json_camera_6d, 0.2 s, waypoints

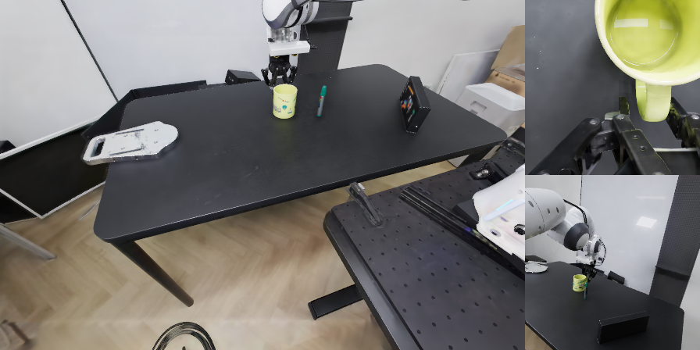R 68 -331 859, 5 79 61, -97 18 -15, 39. Camera 457, -2 -68 -73
{"arm": {"position": [0.068, -0.331, 0.859], "rotation": [0.227, 0.581, -0.782, -0.973, 0.179, -0.149], "gripper": 0.039}}

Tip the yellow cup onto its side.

{"arm": {"position": [0.066, -0.332, 0.858], "rotation": [0.229, 0.579, -0.782, -0.972, 0.184, -0.148], "gripper": 0.040}}
